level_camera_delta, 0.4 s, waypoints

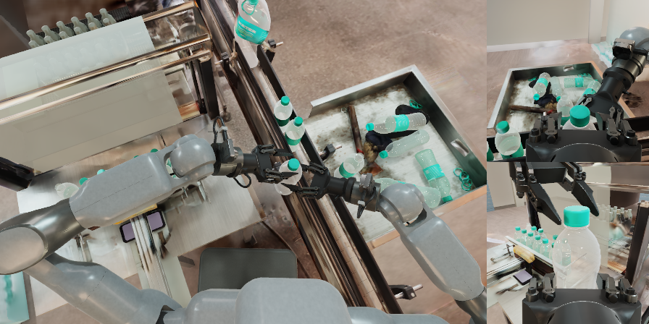R 132 839 287, -85 39 35, 39 0 92, 60. L 131 743 286, 86 48 17, 20 0 -98, 55. Camera 1228, 0 93 37, 100 0 0

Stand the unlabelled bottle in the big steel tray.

R652501505499530499459 L502507510500498501501
